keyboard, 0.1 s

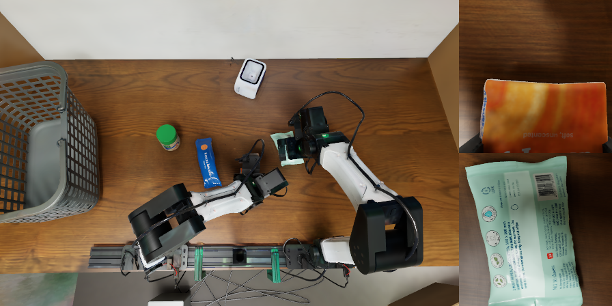R 214 790 316, -6 94 35, 99 0 15, 97. L 60 846 224, 1 87 49, 100 -1 0, 50. Camera 871, 0 94 35, 100 0 0

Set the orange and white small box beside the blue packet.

L> x5
